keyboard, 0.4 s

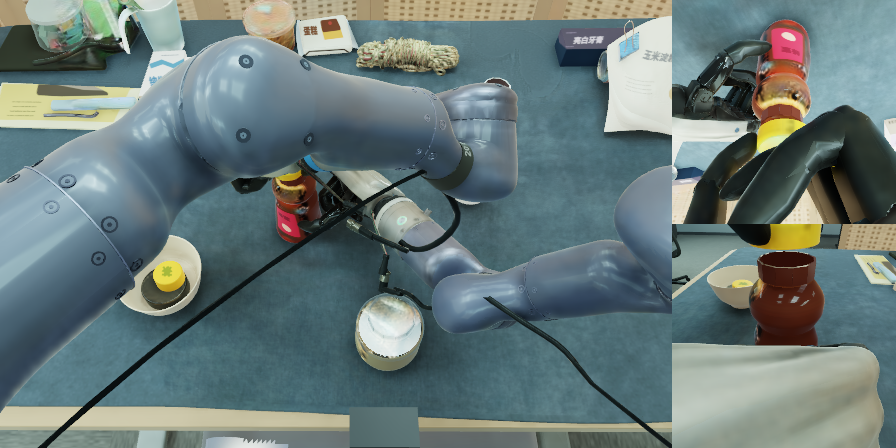R -69 652 433, -93 34 -8, -9 0 100, 57, tips -15 88 127, -24 136 143, -35 75 101, -46 77 80, -64 76 77. L -81 551 428, 17 88 44, -94 1 35, 43, tips 3 89 126, 19 127 146, 28 73 100, 37 82 77, 52 86 66. Camera 706, -3 85 53, 100 4 0

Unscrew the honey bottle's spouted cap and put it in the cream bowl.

R> d1 f1 x45 L> a71 r1 s41 k5 e2 j3 x43
